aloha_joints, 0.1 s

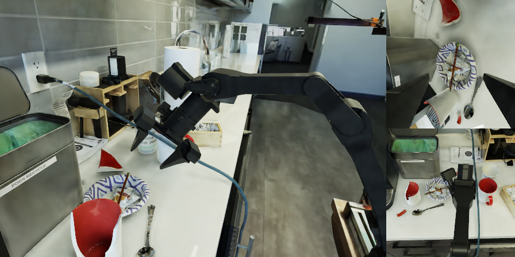R joints -7 124 116 -46 -20 61, 554 -6 119, 58 27 -77, -67 -38 -64, 85. Camera 330 442 425, 23 -88 -42, -96 -28 6
[-0.121, 2.159, 2.016, -0.811, -0.351, 1.062, 0.99]

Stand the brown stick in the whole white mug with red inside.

[-0.133, 2.246, 2.067, -0.804, -0.391, 1.166, 0.99]
